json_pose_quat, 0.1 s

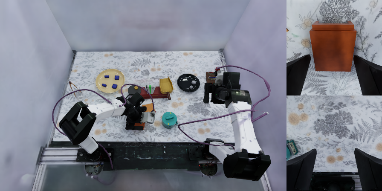R 244 -323 191, 57 0 -82, -2 -100 -1, 72. L 183 89 26, -5 -34 -94, -99 17 -1, 82. Camera -174 26 968, 50 1 -87, -1 -100 -2
{"right": {"position": [0.244, -0.323, 0.191], "rotation": [0.001, -0.954, 0.012, -0.300], "gripper": 0.072}, "left": {"position": [0.183, 0.089, 0.026], "rotation": [0.130, 0.634, -0.753, 0.117], "gripper": 0.082}}

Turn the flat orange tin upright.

{"right": {"rotation": [0.002, -0.954, 0.011, -0.300], "gripper": 0.071}, "left": {"position": [0.181, 0.090, 0.021], "rotation": [0.133, 0.639, -0.750, 0.108], "gripper": 0.080}}
